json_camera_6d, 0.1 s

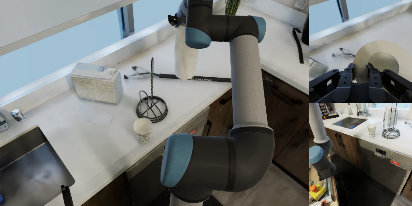R 103 -317 930, -14 2 99, 98 -16 14, 17. Camera 1128, 0 -65 -76
{"arm": {"position": [0.103, -0.317, 0.930], "rotation": [-0.160, -0.987, 0.002, 0.978, -0.158, 0.138], "gripper": 0.017}}

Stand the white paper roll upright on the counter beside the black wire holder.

{"arm": {"position": [0.105, -0.272, 0.982], "rotation": [-0.163, -0.987, 0.005, 0.977, -0.160, 0.140], "gripper": 0.000}}
